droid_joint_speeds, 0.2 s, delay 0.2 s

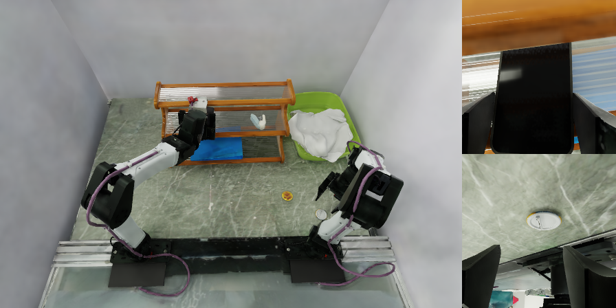R joints -31 91 53 -64 -4 13, 155 -374 54, -14 17 -98, -70 -71 -2, 64. L joints -33 94 64 2 -25 -12, 427 102 181, 91 -9 -42, -10 -99 -1, 78. Camera -186 9 956, 53 -3 -85, -2 -100 2

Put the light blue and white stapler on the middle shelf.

[0.01, -0.02, -0.01, 0.01, 0.00, 0.00, 0.26, 0.00, 0.00, 0.00, 0.00, 0.00, 0.00, 0.58]
